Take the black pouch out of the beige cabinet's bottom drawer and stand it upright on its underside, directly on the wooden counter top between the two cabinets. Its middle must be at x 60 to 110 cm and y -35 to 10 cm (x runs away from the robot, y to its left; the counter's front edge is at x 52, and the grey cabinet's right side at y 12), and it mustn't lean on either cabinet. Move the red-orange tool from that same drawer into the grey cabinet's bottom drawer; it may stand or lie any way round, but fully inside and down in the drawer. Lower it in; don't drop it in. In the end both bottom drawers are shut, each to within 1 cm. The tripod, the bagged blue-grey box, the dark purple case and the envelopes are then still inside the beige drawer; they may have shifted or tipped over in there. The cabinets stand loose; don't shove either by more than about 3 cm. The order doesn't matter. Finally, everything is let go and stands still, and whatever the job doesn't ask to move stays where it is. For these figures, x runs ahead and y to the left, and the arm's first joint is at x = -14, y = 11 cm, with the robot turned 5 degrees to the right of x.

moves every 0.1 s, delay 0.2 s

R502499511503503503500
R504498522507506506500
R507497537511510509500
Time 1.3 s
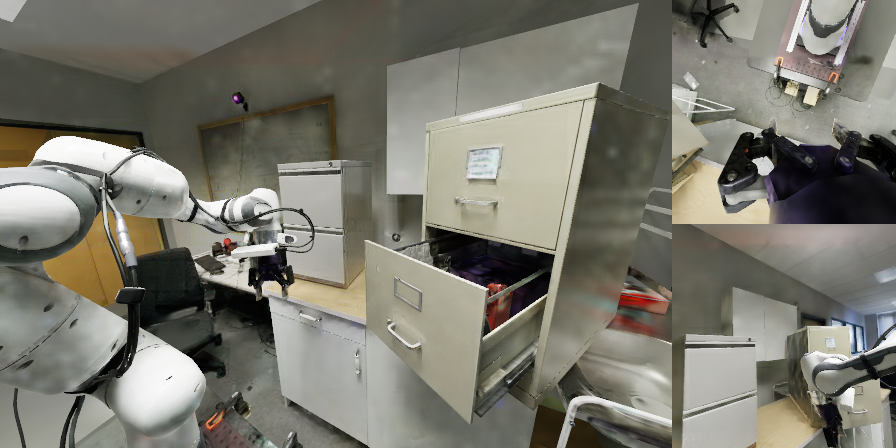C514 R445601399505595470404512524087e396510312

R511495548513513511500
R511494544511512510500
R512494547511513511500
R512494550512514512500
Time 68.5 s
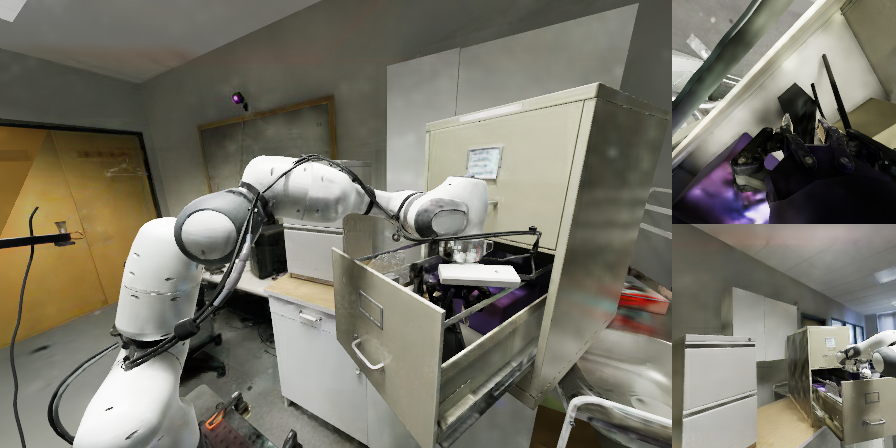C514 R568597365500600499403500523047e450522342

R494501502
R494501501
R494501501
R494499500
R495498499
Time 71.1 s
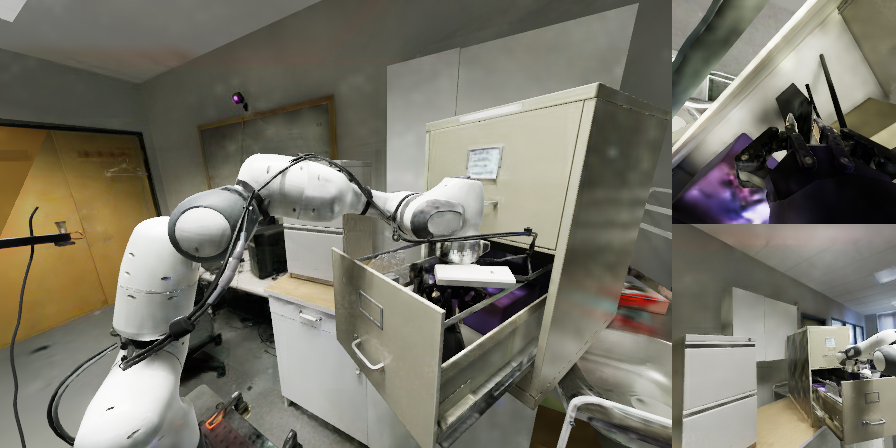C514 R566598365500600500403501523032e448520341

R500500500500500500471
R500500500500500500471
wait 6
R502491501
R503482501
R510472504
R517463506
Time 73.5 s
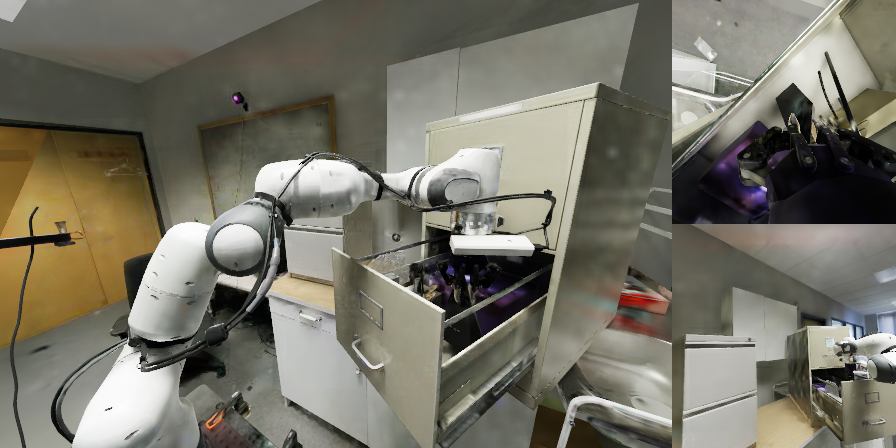C514 R575583368500600499403500524028e458528344

R499502502
R499502501
hold
hold
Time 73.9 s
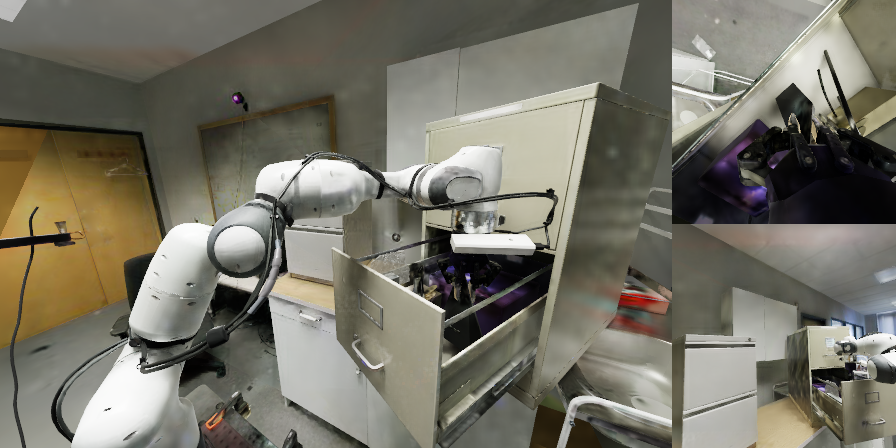C514 R575583368500600500403500524028e459529344

hold
hold
hold
hold
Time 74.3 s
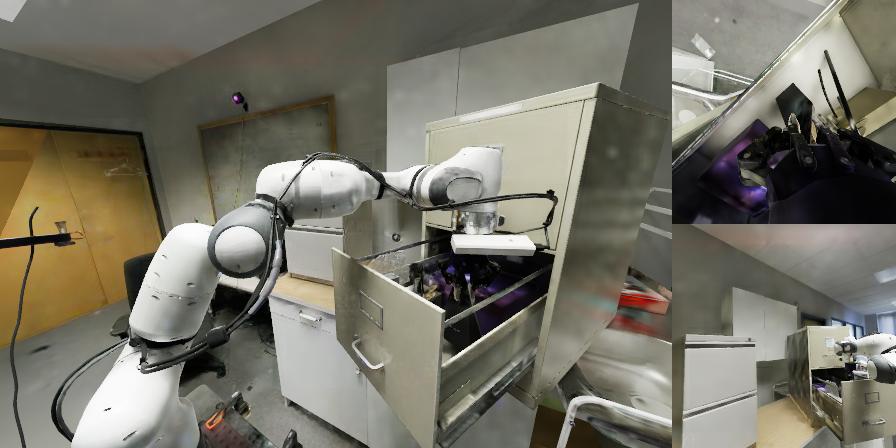C514 R575583368499600500403500523028e459529344

hold
R498485505501501496490
R498471510503502492490
R497450517505503487490
R494434522507505484490
R489427527507506482490
R486426530507506482490
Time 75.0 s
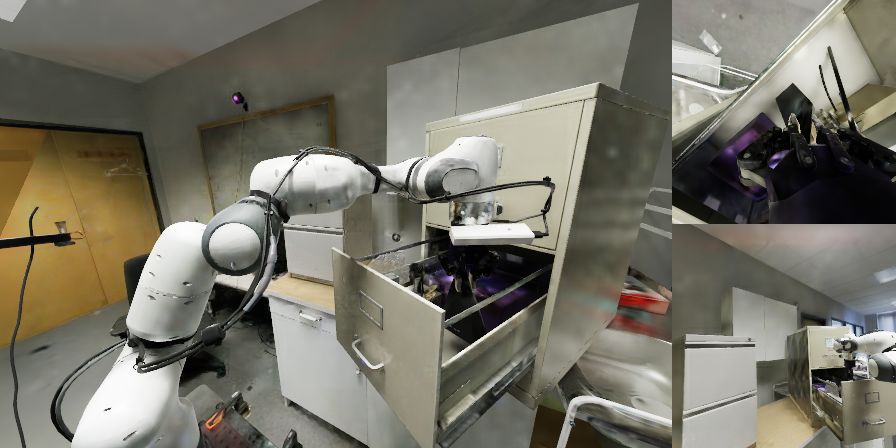C514 R576575371507600502403506523028e456526344

R483431533506505483490
R482436534505505484490
R481442537504504486490
R480445539503504487490
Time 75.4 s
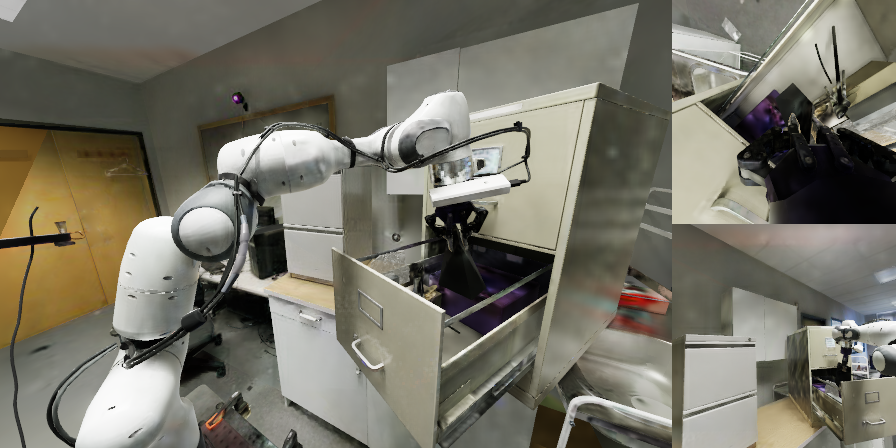C514 R574553379522597509405519526028e448520342

R477452546503503489490
R475457551503502490490
R476468550504501493490
R479478547504501495490
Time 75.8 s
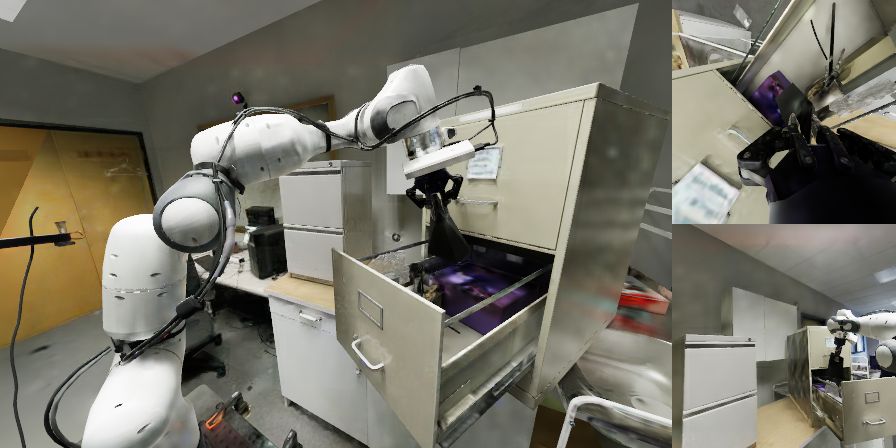C514 R566533393534593515408530527028e440516343

R482485542504501497490
R490491528502502498490
R489493529502502498490
R486494532503502499490
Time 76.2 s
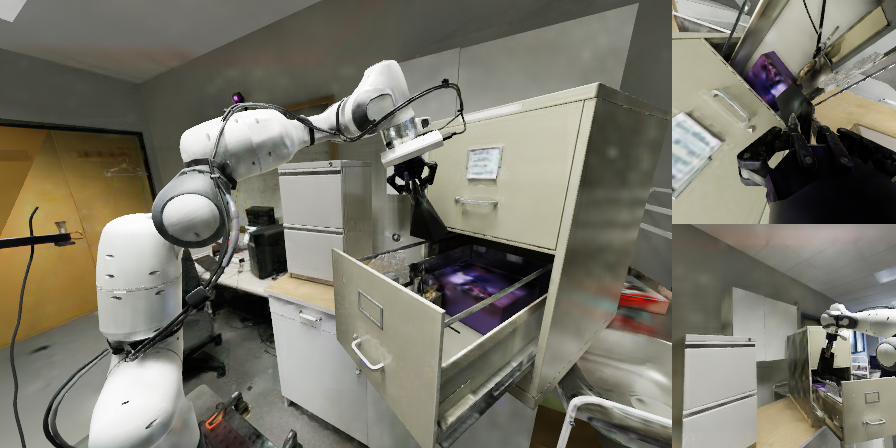C514 R558526407537591520408531526028e436515344

R482494539503501499490
R486495532503502499490
R485499534503502500490
R484503534503502501490
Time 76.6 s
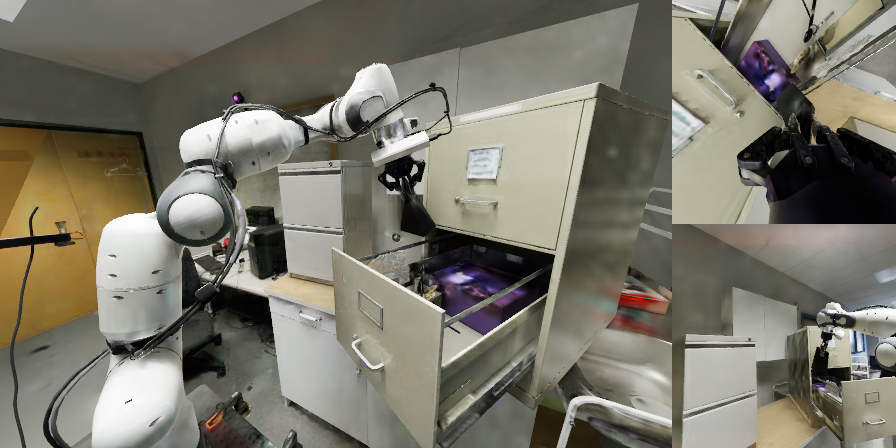C514 R553524417536590523408530525028e436515346

R482506539503501501490
R486506533
R486513534501502502490
R487519534501502502490
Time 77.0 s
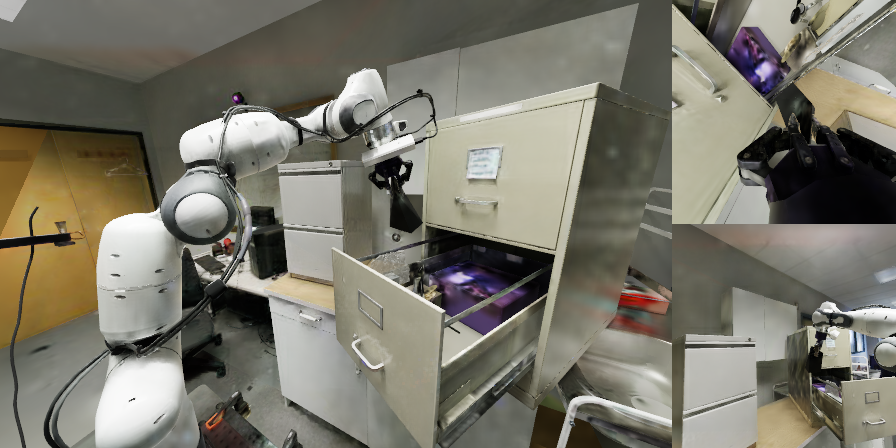C514 R548524425534590526407528524028e435515347

R486525537500502503490
R489522530500502502490
R490526529500503502490
R490530527499503503490
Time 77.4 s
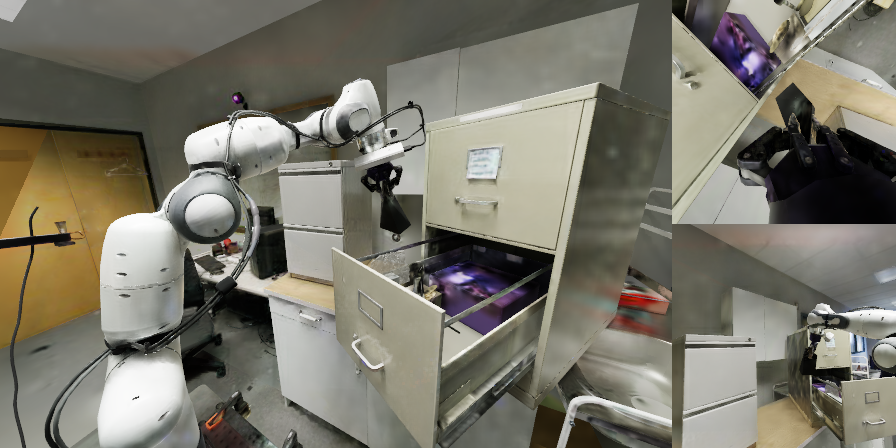C514 R541528436530591527406525522028e435516350

R489536529499503503490
R493530524499503502490
R493533524498503502490
R493536524498503502490
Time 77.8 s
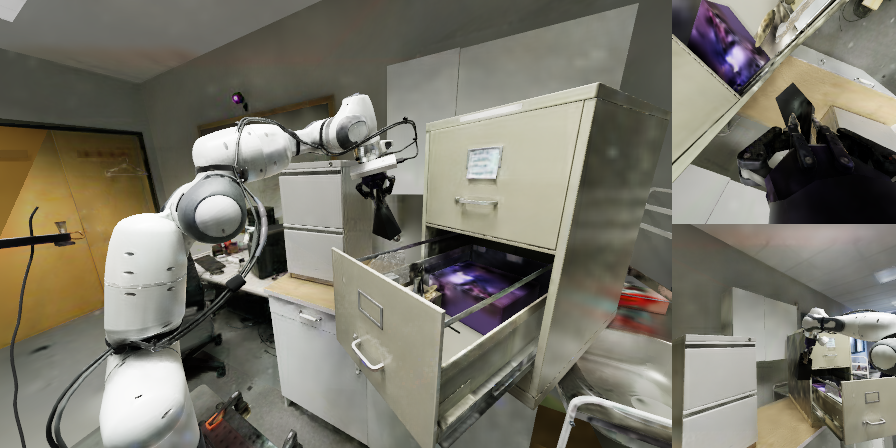C514 R537536443525593526404520521028e435517352

R491540525497504502490
R494533521498504501490
R493535521498504501490
R493536522497503501490
